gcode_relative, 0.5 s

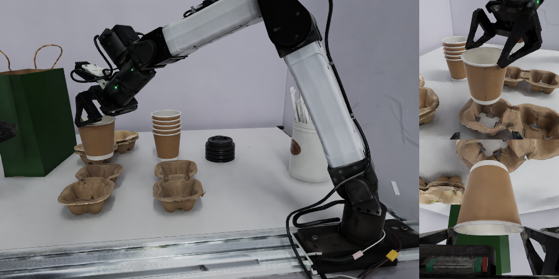R 306 92 176, 41 66 -63, -85 53 0, 88. L 248 252 168, 32 -95 -4, -95 -32 1, 36. Camera -395 -84 339, 94 -13 -31, -13 -99 0

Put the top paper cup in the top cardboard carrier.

T1 G91 G1 X-0.3 Y0.2 Z-12.2 A0.0 B0.0 C0.0 S84.7
T2 G91 G1 X0.0 Y0.0 Z0.0 A0.0 B0.0 C0.0 S36.0
